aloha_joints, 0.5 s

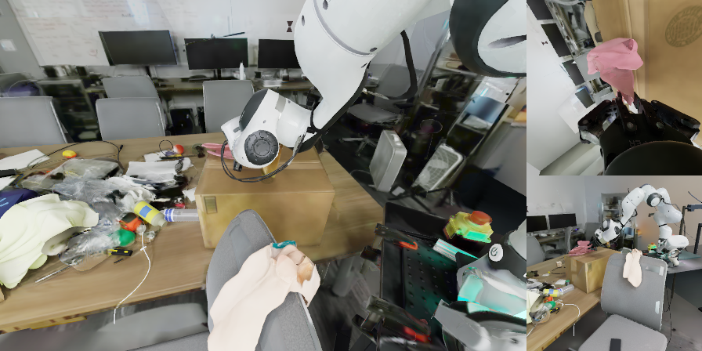R joints 37 48 -46 -107 -95 162 80, 715 -123 383, 60 -62 -50, -7 58 -81, 26. Camera 336 431 764, 37 -72 -59, -88 -47 3
[0.650, 0.830, -0.802, -1.871, -1.656, 2.829, 1.389, 0.31]

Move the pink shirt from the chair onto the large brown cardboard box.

[0.640, 0.851, -0.802, -1.846, -1.672, 2.852, 1.394, 0.00]
